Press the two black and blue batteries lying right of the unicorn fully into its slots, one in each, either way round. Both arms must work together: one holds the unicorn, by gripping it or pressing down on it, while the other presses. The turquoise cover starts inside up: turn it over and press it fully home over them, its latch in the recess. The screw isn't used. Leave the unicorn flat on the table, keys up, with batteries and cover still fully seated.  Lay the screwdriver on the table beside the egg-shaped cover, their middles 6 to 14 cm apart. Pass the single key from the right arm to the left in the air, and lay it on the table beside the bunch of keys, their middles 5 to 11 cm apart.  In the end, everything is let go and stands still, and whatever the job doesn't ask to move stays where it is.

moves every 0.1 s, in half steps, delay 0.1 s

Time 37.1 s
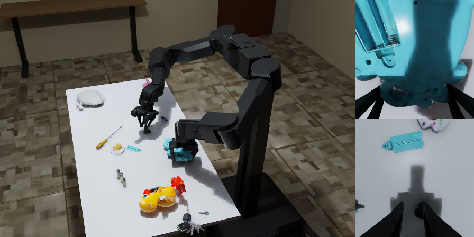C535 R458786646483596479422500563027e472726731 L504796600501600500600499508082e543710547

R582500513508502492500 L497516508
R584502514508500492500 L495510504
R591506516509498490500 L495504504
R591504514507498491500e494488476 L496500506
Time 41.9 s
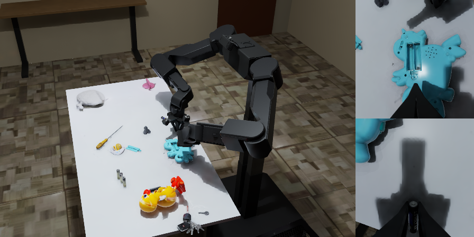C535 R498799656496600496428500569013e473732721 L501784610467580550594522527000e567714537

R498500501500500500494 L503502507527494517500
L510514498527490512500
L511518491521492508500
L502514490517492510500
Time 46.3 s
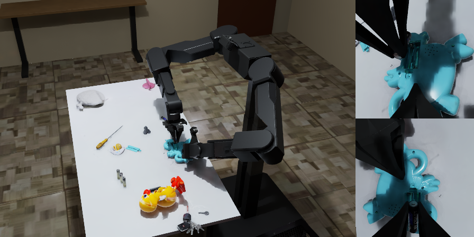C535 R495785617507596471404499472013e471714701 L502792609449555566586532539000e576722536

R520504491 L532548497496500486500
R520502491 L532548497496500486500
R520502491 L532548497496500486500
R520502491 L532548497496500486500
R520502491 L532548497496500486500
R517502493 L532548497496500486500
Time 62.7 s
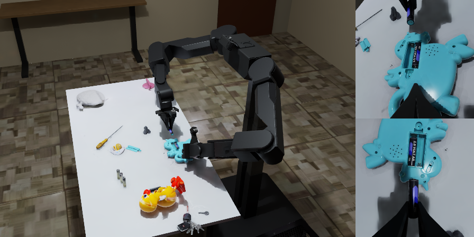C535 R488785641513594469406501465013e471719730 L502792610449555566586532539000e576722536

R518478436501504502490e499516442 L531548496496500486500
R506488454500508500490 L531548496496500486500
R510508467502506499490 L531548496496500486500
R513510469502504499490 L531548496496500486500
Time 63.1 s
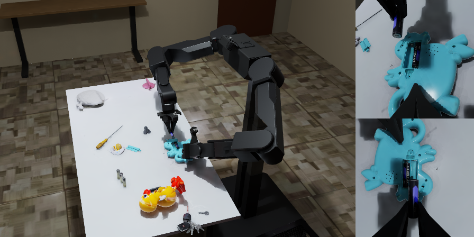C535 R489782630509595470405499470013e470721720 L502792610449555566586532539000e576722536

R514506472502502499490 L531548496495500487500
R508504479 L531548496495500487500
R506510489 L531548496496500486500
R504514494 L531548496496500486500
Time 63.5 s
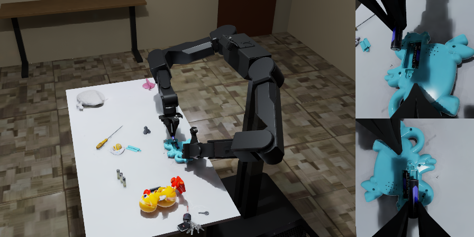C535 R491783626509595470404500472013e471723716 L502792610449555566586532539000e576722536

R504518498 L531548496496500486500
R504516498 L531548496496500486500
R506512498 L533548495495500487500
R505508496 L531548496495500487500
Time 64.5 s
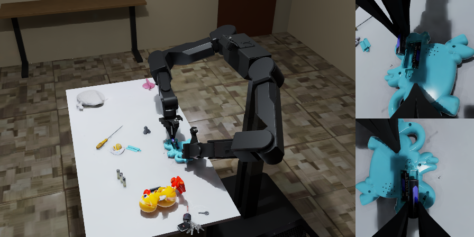C535 R491786626508595471404500472013e471724715 L502792610449555566586532539000e576722536

L531548496496500486500
L531548496496500486500
L531548496496500486500
L531548496496500486500
R499506498 L531548496496500486500
R500512496503502501490 L531548496496500486500
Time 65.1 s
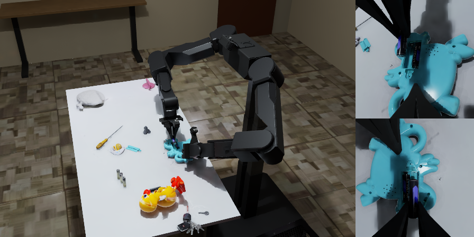C535 R491786626509595471404500472013e471724715 L502792610449555566586532539000e576722536

R500518496 L531548496496500486500
R505518496 L531548496496500486500
R502518499 L531548496496500486500
R499518498 L531548496496500486500
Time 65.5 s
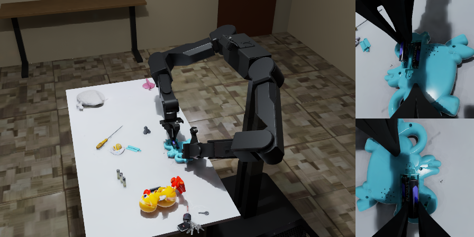C535 R492789625508596472404500472013e471726713 L502792610449555566586532539000e576722536

R501518497 L531548496496500486500
R502518499 L531548496496500486500
R502512499 L533548495496500484500
R501506497 L531548496496500486500
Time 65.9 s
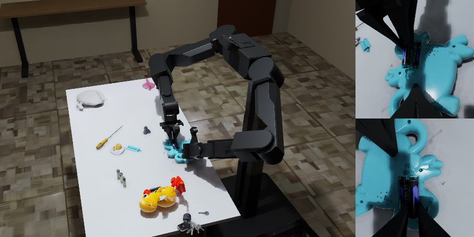C535 R492792624508596472404500473013e472727712 L502792610449555566586532539000e576722536

R502502495 L531548496495500487500
R503502492 L531548496495500487500
R503502492 L531548496495500487500
R505502491 L533548495496500486500
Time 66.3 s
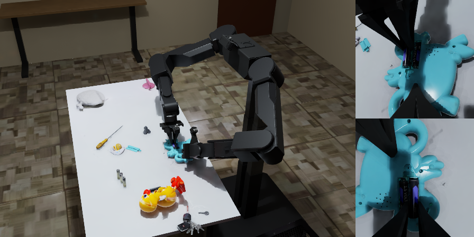C535 R492792624508596472404500472013e472727712 L502792610449555566586532540000e576722536

R505500491 L531548496496500486500
R503500492 L531548496495500487500
R503500492 L531548496495500487500
R503500492 L532548497496500486500
R503500492 L531548496496500486500
R503500492 L531548496496500486500
R503500492 L531548496495500487500
R503500492498500501514 L531548496495500487500
R503500492498500501508 L532548497496500486500
R506500493498498501506 L532548497496500486500
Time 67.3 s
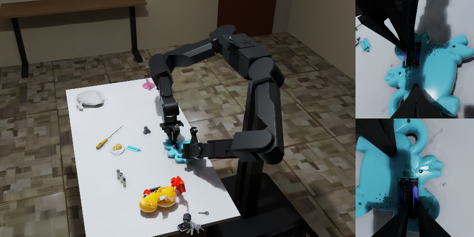C535 R492793623508596472404500472017e472727712 L502792610449555566586532540000e576722536

L533548495496500486500
L531548496496500486500
L531548496495500487500
R496482506 L531548496495500487500
R491462510 L533548495496500486500
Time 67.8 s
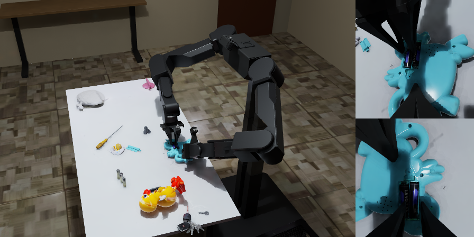C535 R492793623508596472404499472020e472727711 L502792610449555566586532540000e576722536

R492464506500500500487 L532548497496500486500
R491474504497502499487 L531548496495500487500
R488484503498502501494 L533548495495500487500
R489488505 L531548496496500486500
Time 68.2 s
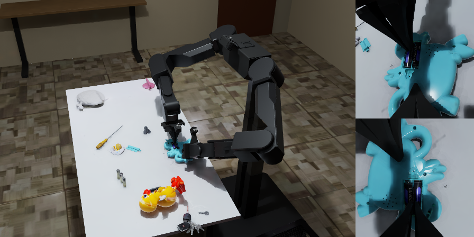C535 R493791623509596473404501471004e472727711 L502792610449555566586532540000e576722536

R491488504 L533548495496500486500
R489488505 L531548496496500486500
R494498502 L531548496496500486500
R498512501 L533548495495500487500
R503522501 L531548496496500486500
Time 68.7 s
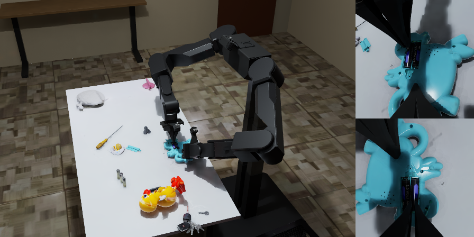C535 R492790624508596472404500472004e472726712 L502792610449555566586532540000e576722536

R503526501 L533548495496500486500
R500530504 L531548496496500486500
R501536506 L531548496496500486500
R503530507 L531548496496500486500
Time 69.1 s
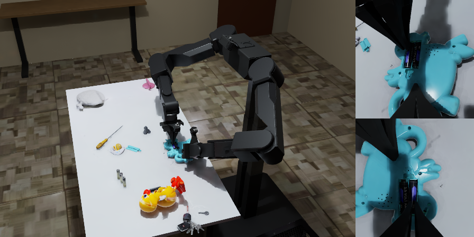C535 R492791623508595470404499472004e472726712 L502792610449555566586532540000e576722536

R504526509 L531548496496500486500
R505528513 L531548496496500486500
R507532517 L531548496496500486500
R509536520 L531548496496500486500
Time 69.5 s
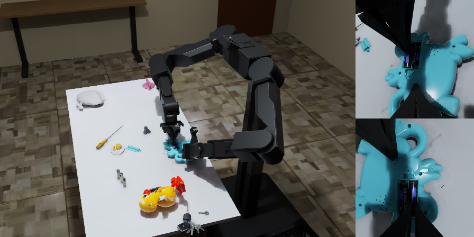C535 R492792623507595470404498471004e472727712 L502792610449555566586532540000e576722536

R509540522 L531548496496500486500
R512542523506500498500 L533548495496500486500
R512540523507500497500e508528509 L531548496496500486500
R511540521507500497500 L531548496495500487500
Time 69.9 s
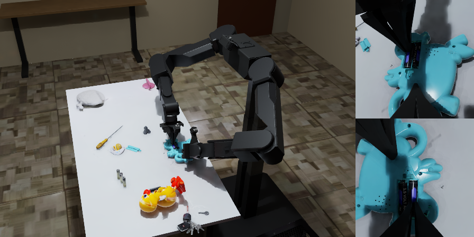C535 R492793623507595468404498471004e472728713 L502792610449555566586532540000e576722536

R509530516506502498500 L531548496495500487500
R509530516506502498500 L531548496496500486500
R509530516506500498500 L533548497496500484500
R509530516506500498500 L531548496494500485500
R509530516506500498500 L531548496495500487500
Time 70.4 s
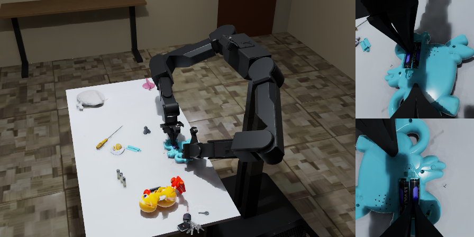C535 R492794624507595469404498472004e472729714 L502792610449555566586532540000e576722536

R509530516506500498500 L531548496496502486500
R504512505506502498500 L522532500496502486500
R498494494506502498500 L510516504495500487500
R497472497502498499500 L504506505495502489500
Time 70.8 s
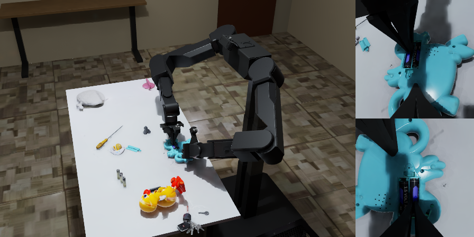C535 R492794624508595470404499472004e472729714 L502792610450556566587531540000e576722536

R494454501496496502500 L496496506497502493500
R485464506483490505534 L491478504497500493500
R476480515469484509534 L488460503498498494500
R463500531472486510522 L464464513493490490528
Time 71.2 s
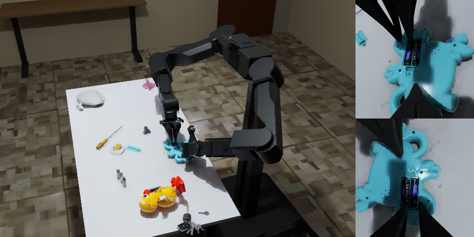C535 R491788624509592462406495466024e472727717 L502791608453562563588525540000e574721536

R468498531473486507505 L447480524488484481528
R474488520468486507500e509510563 L437488535488486481521
R478486520468486507500e511512563 L433488546490488482500
R478490525469486504500 L434494528487482479500
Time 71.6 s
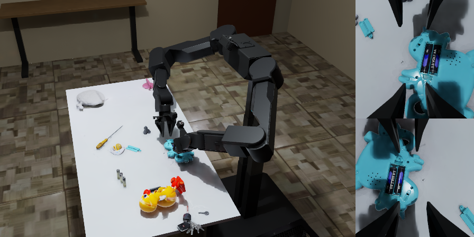C535 R484784628508582443411479459037e472725730 L494789610457575550585516550027e566720538

R474492526472484505500 L433494522487482479500
R471490523473486507500 L433492526488482481500
R469492524473488507500 L431492527485482480500
R469494524472488505500 L434492528487482479500
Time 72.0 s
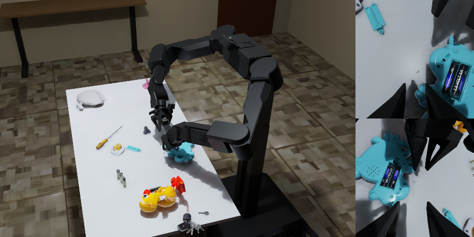C535 R480779631513566426419464453037e474725740 L482789612464586535578508562027e552720544

R467496525472488505500 L429492528487482479500
R465496526473488507500 L433494526486482478500
R468496527472488505500 L430494523484480478500
R468496527472488505500 L430494525484480478500
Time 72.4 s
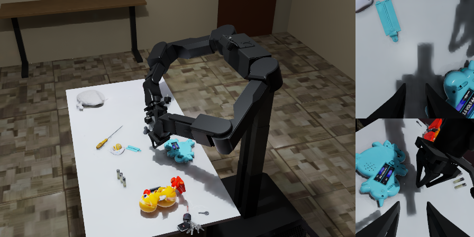C535 R475774635520548415427449454037e476725747 L471788614476595521569502573027e537720553

R465498526473488507500 L432496524484480478500e424496571
R464498524473488507500 L431496523484480478500e424492578
R464498524474490505500e512522512 L432498524489478479500
R476508519486496502500e510520509 L452494514491486489500
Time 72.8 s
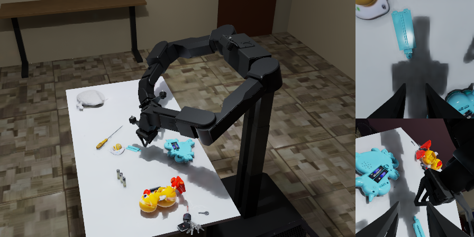C535 R470769638530529409436435459037e477726750 L459788618491599508557499582027e524719566

R473508518484496503500 L459502511492488491500
R478500520479488507500 L467512510489488485500e455476563
R477512516488496503500 L468510507491490489500e458470559
R481510512487496501500 L479506513491500499500
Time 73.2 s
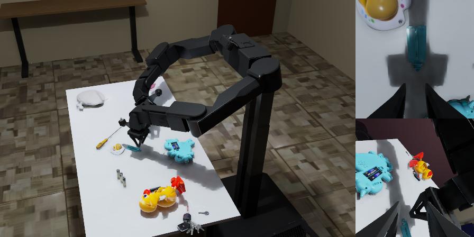C535 R466766641535516408441427465037e478728751 L452789618500600502548498587027e516717576

R487502510480490504500 L497516508
R482506508484492504500 L504524505
R486510504488494503500 L505520507
R493508499488494503500 L508518508e491490515
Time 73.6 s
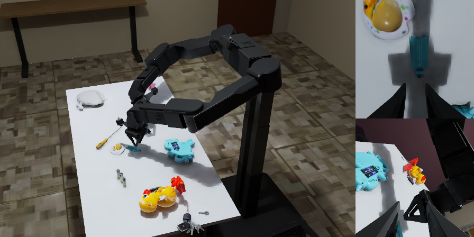C535 R462764645540506409446421471037e479729751 L450790619499600501548500588027e513714580

R497508497489492500500 L506516508e489486515
R496510500489492500500 L502508504495504498500
R493510499490494502500 L494498511
R496514495 L495496515
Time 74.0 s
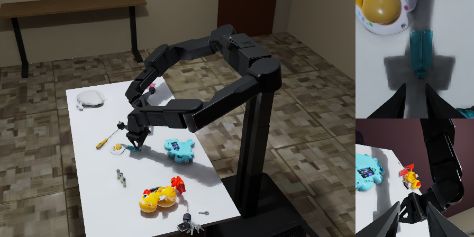C535 R460762646545498411449417476037e478730749 L451793618501600500547499588027e513714580

R501516493 L498496516
R508514492 L498496516
R509514492 L498496516
R509512492 L499496513
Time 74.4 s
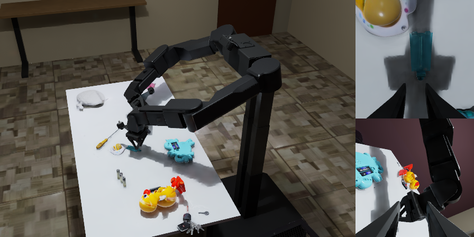C535 R459762647545497411449417478037e478730748 L451793619500600500547500588027e513714581

R509512492 L499498507
R506510493
R501506497
hold
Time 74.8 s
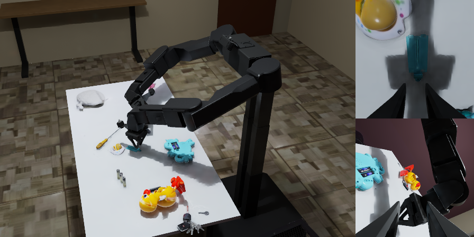C535 R460764646546497411449417477037e478731748 L451793620500600500548500588027e512714582

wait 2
L501508502500498500500
L500514504500496500500
L501518506500494500500
L502520504500494500500
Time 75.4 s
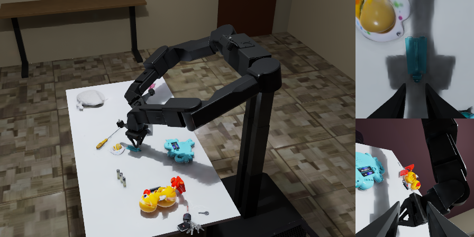C535 R460764646546497411449417477037e478731747 L450793621499600500547500588027e512714582

L506526499
L507530497e497506508
L507526497e495502509
L505514496
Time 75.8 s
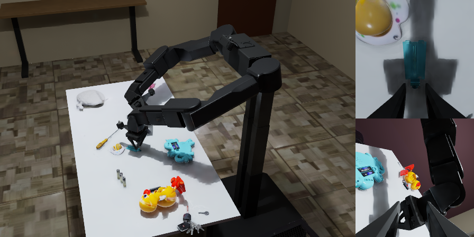C535 R460764646546497411449417477037e478731747 L451796621499600500546500589027e511715583

L498504496
L498502496
hold
hold
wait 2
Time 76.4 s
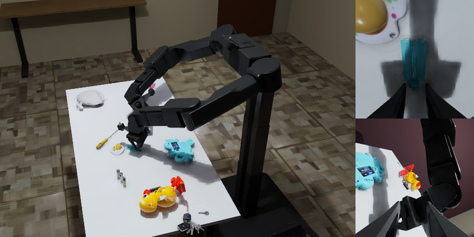C535 R460764646546497411449417477037e478731747 L451797621500600500546500589027e511715584

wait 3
L502506499
L500512500
L499514498
L506518498
L513522499
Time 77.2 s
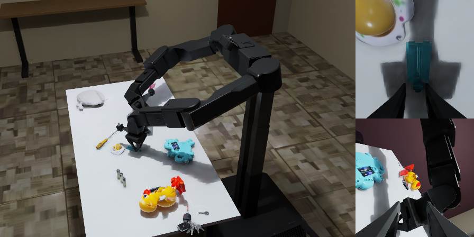C535 R460764646546497411449417477037e478731747 L450798620499600500544501590027e511715584

L513516501
L511510500
L507506497
L506506499
